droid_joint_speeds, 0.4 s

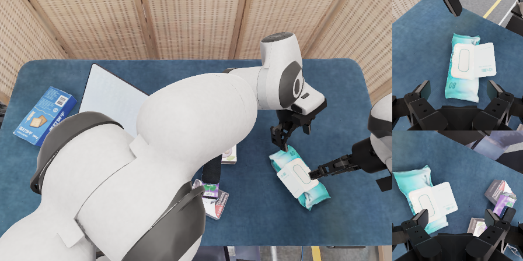R joints -27 -15 2 -149 22 112 78, 326 -322 195, -16 45 -88, -30 83 47, 85. L joints -38 35 -2 -92 -39 118 75, 434 -277 148, -41 -40 -82, -66 75 -4, 85. Camera 152 1 841, 39 3 -92, 8 -100 0

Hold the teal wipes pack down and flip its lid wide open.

[0.00, 0.00, 0.00, 0.00, 0.00, 0.00, 0.00, 0.00, 0.00, 0.00, -0.01, 0.00, 0.02, 0.00, 0.00, 0.00]
